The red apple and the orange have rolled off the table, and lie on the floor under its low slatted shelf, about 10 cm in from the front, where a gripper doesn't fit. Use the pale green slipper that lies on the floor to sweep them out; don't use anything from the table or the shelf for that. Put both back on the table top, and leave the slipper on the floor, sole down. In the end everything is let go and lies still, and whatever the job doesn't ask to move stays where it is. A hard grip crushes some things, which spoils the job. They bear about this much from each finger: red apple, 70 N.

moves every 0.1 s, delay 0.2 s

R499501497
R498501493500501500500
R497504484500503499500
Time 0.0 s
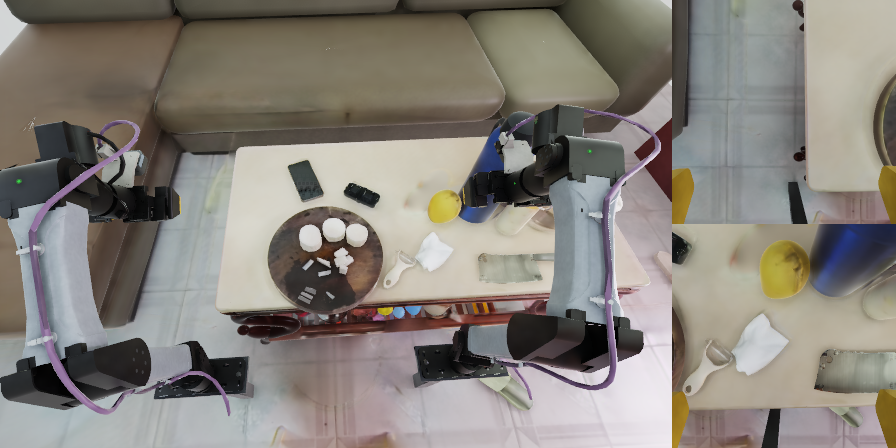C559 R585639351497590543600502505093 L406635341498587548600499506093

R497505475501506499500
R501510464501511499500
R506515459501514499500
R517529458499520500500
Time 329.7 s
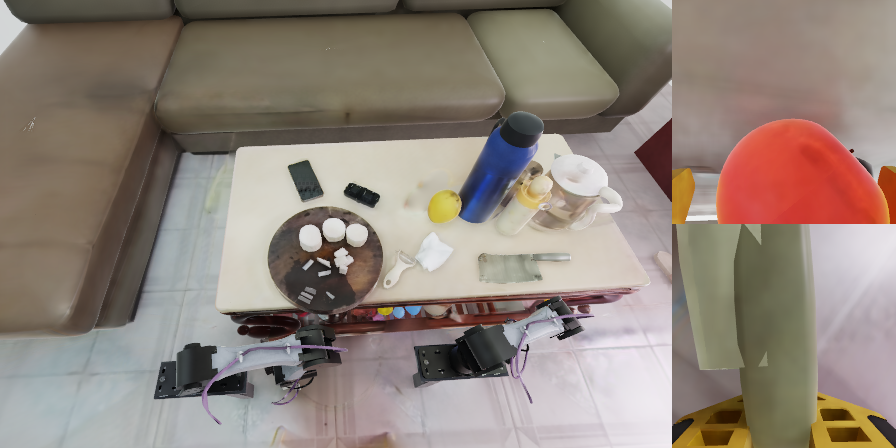C559 R656811309556580519564472429016 L452817303481584550405498468092

R489506492
R478503483
R471501477
R465500473
R468501475
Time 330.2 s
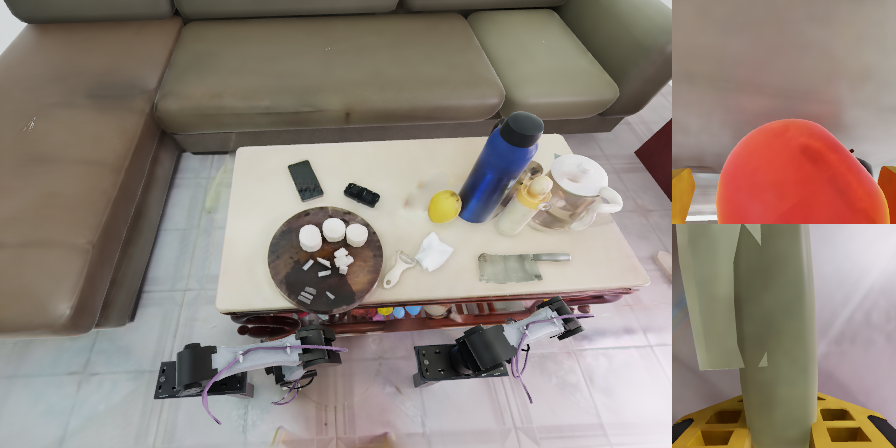C559 R657811309556580520565472429016 L452817303481584550405498468092

R469502475
R469503475
R469503475498502502490
R471502476498502502490
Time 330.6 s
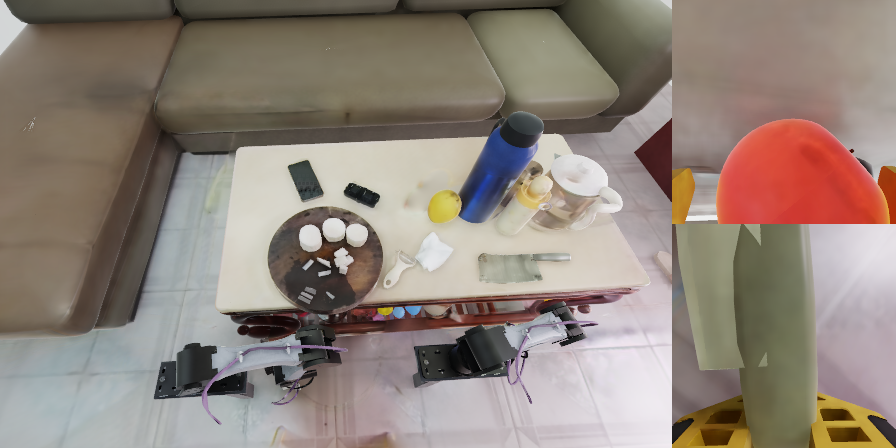C559 R654809305557579522565473429017 L452817303481584550405498468092

R471502477498503502490
R472502479498503502490
R473502479498504502490
R473502480498504502490
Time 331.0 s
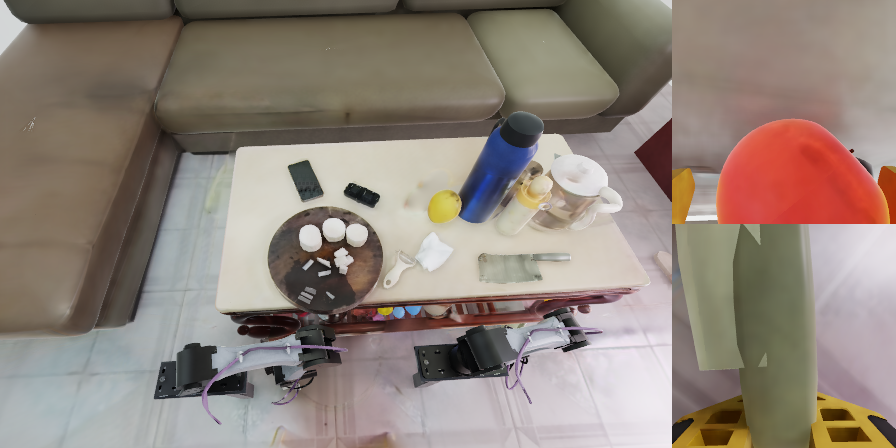C559 R652808302557579522566472430017 L452817303481584550405498468092

R476503483499504502490
R477503485499504502490
R479504487499504502490
R479504487500504502490
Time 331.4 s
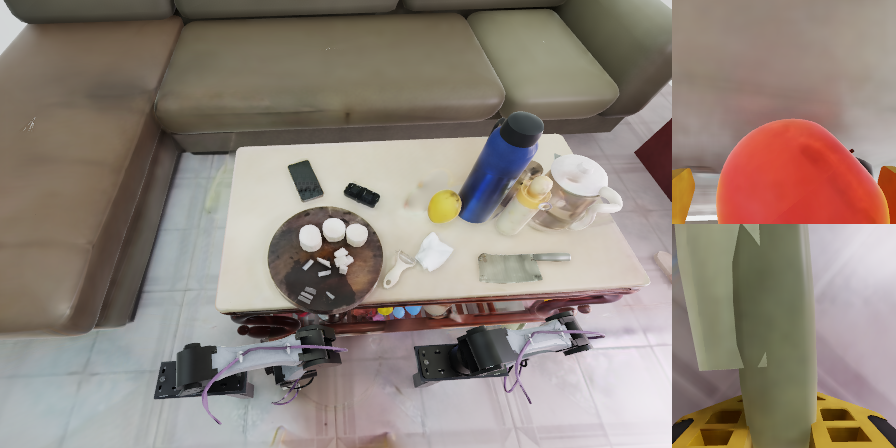C559 R650808300557579521566471430017 L452817303481584550405498468092

R479504487500504502490
R479504488500504502490
R481504490500504502490
R486504493499503502490
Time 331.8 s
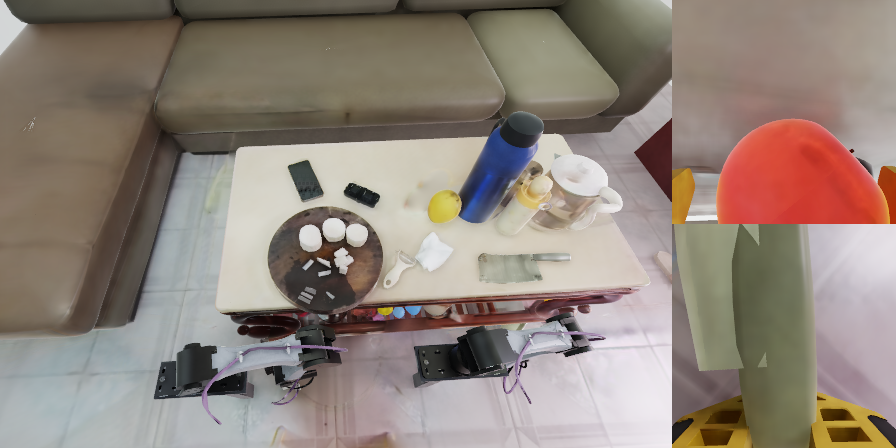C559 R649808299557579521566472430017 L452817303481584550405498468092

R493503498
R499501506
R502499517505492500490
R498501524506487502490
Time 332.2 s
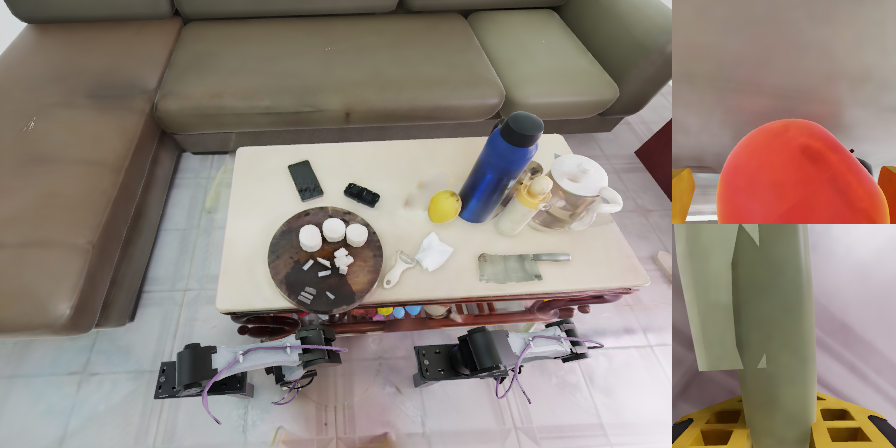C559 R646809291558581509557468424016 L452817303481584550405498468092

R489506526506485506490
R488507524506485507490
R488507523505486506490
R488507520505488506490
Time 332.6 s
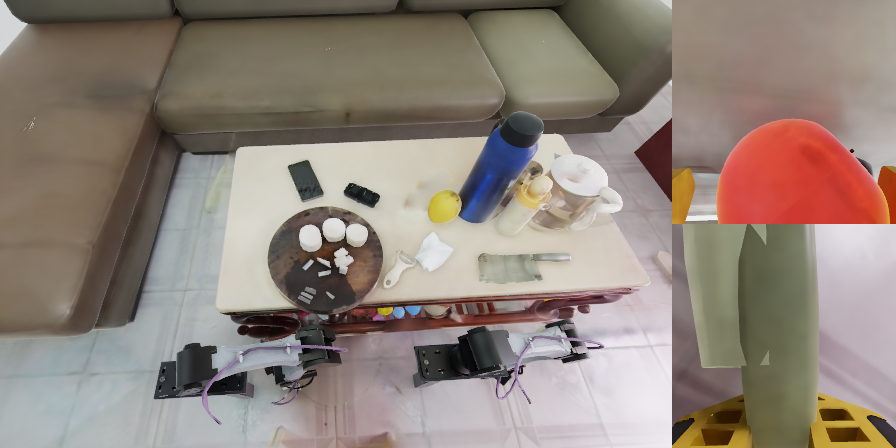C559 R649807290563577507552465422016 L452817303481584550405498468092

R489506516505490506490
R490505515505491505490
R492504514505492504490
R494503514505492503490
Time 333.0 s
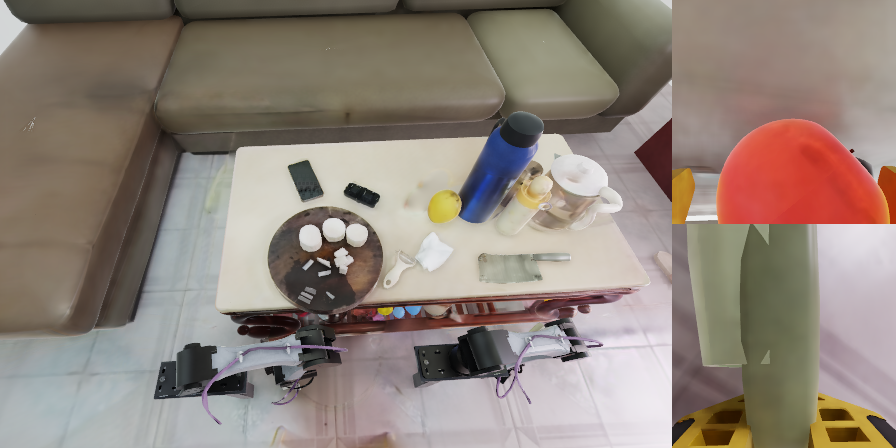C559 R648808292561579510556466424016 L452817303481584550405498468092

R495502513505493503490
R495502513504493503490
R495502513504493502490
R495501512504493502490
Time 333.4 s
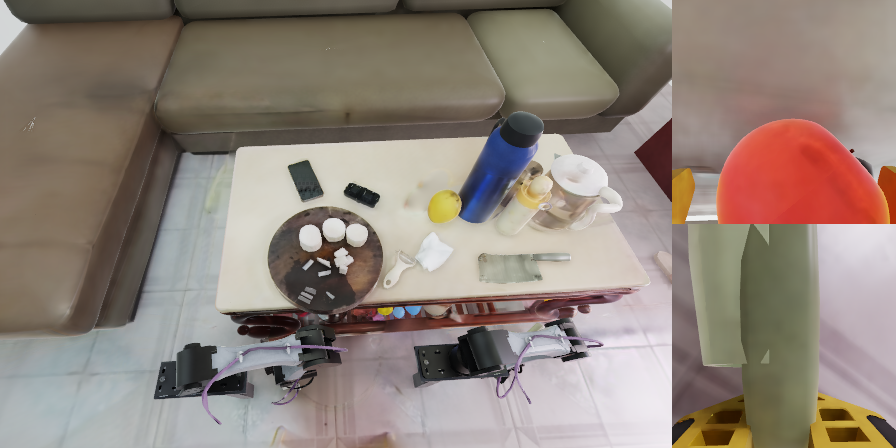C559 R647808292560580510557467424016 L452817303481584550405498468092

R495501512504493502490
R495501512504493502490
R496501511503494501490
R496500510503494501490
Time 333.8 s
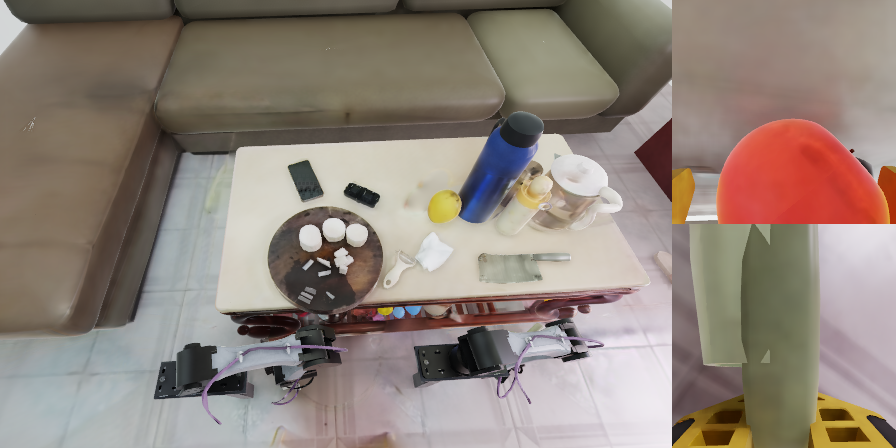C559 R647808292559580511557468424016 L452817303481584550405498468092

R496500510503494501490
R496500510503494501490
R496500510502494501490
R497500509502494501490
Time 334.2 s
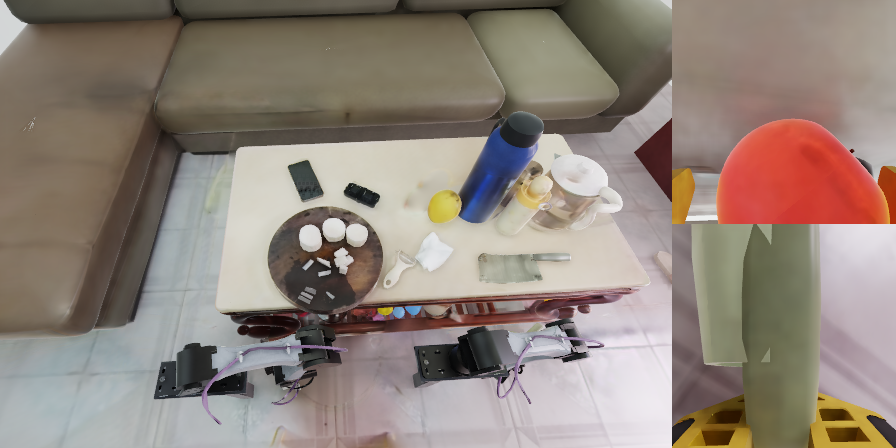C559 R647808292559580512558469424016 L452817303481584550405498468092

R497500509502494501490
R497500509502495501490
R497500509502495501490
R497500509502495501490
R497500509502495500490
R497500509502495500490
R497500509502495500490
R497500508502495500490
R499493508502495500490
R501487508502495500490
R501487508502495500490
R501490508502495499490
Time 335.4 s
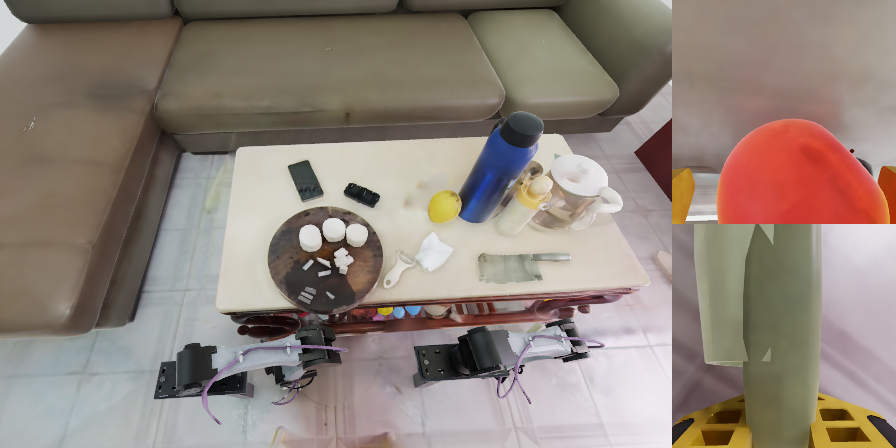C559 R647808293558581513558470424016 L452817303481584550405498468092

R502493508502495498490
R502494508502495497490
R502494508502495497490
R502494508502495497490
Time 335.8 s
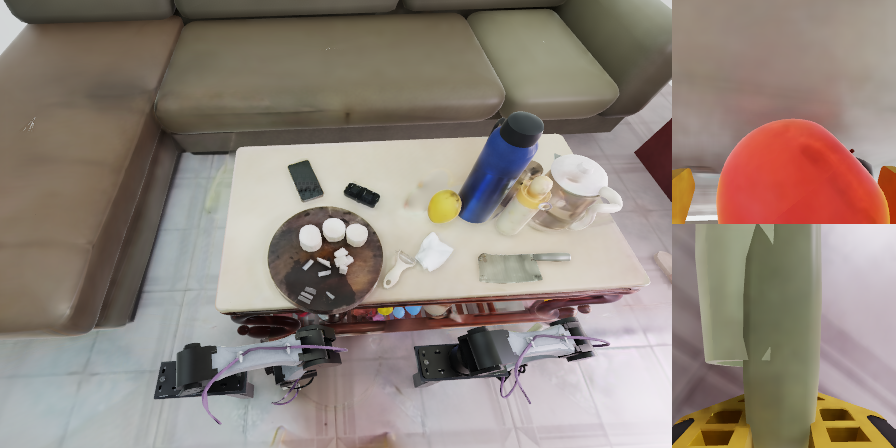C559 R646807293556582513559471425016 L452817303481584550405498468092

R502495508502495497490
R502495507502496497490
R502495507502496497490
R502496507502496498490
R503496507502496498490
R503497507502497498490
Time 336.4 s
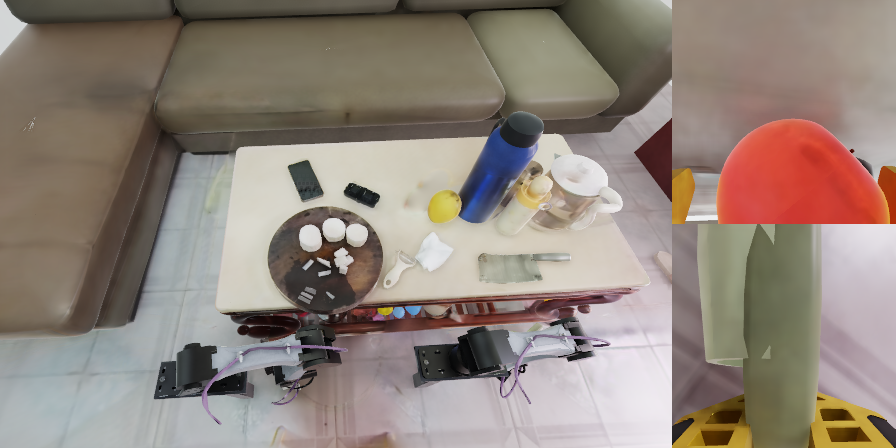C559 R646806293556582513560471425016 L452817303481584550405498468092

R503498507503498499490
R503498507503498499490
R503498507503498499490
R502499507503498499490
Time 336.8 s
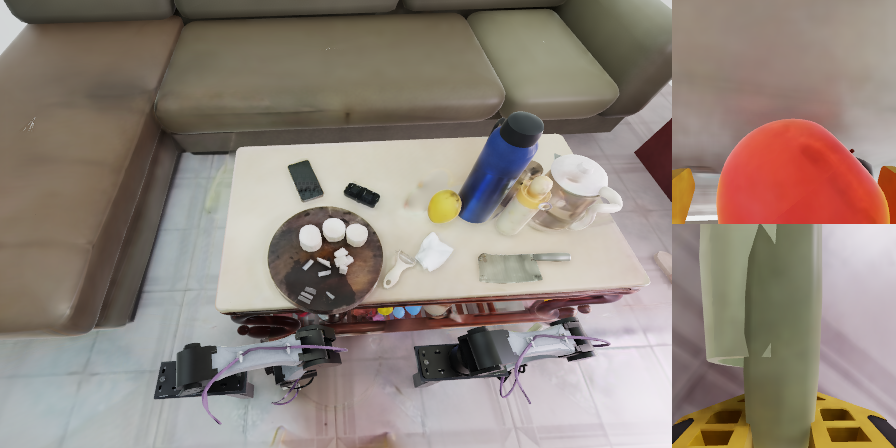C559 R646806293557581513560470426017 L452817303481584550405498468092

R503499507503498499490
R503499507503498499490
R503499507503498499490
R503499506503498499490
R503499506503498499490
R502500503504499499490
R501501500504501499490
R497504492507503499490
R494508483509505499490
R492509483514503502490
R491509484517501504490
R494510486518501509490
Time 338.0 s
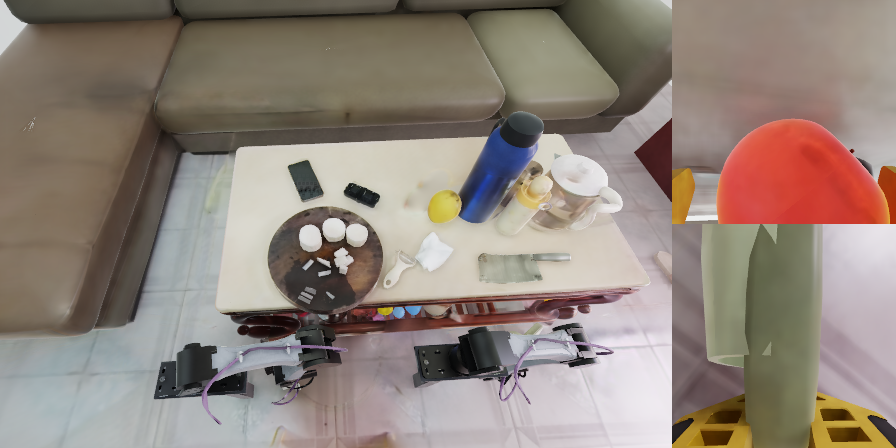C559 R646806292556581519563474427017 L452817303481584550405498468092

R495513484519503514490
R495515483518505519490
R499514482517507522490
R499515485517507524490
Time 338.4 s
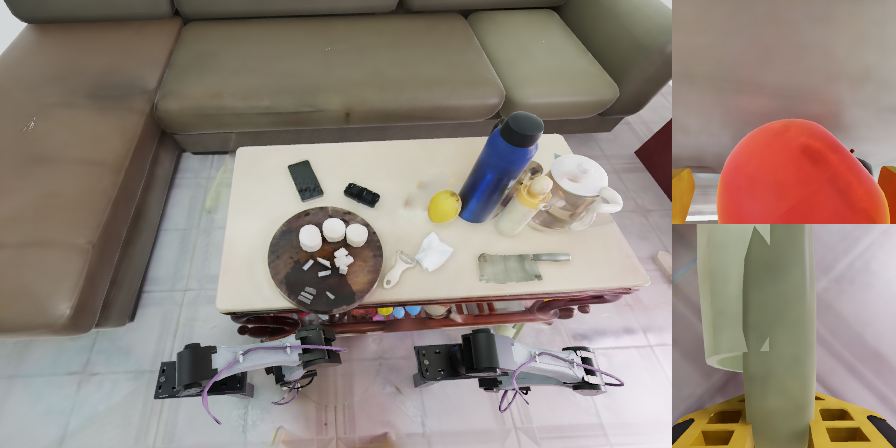C559 R643807294548576543574490434016 L452817303481584550405498468092

R497515488518508525490
R494515491518508527490
R491515493518509529490
R490513496518509532490
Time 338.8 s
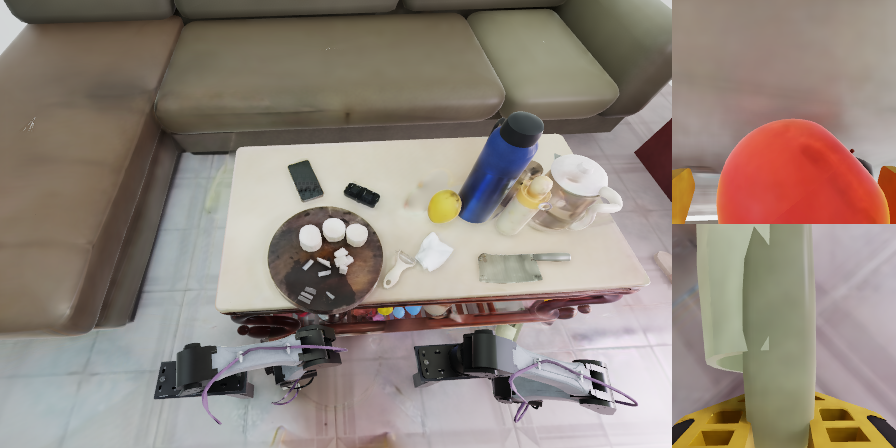C559 R646809295536573558580508440016 L452817303481584550405498468092

R489513498518510534490
R488513503518511538490
R487514509519511541490
R487516521519512542490
